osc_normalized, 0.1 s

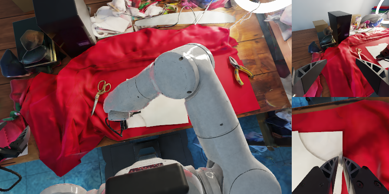R 270 62 15, 0 0 -100, 13 99 0, 9. L 256 421 276, 76 -29 -58, -36 -93 -1, 90. Camera 145 -14 869, 21 -4 -98, -19 -98 0

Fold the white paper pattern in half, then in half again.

[0.000, 0.000, 0.000, 0.000, 0.000, 0.000, 1.00, 0.000, 0.000, 0.000, 0.000, 0.000, 0.000, -0.91]
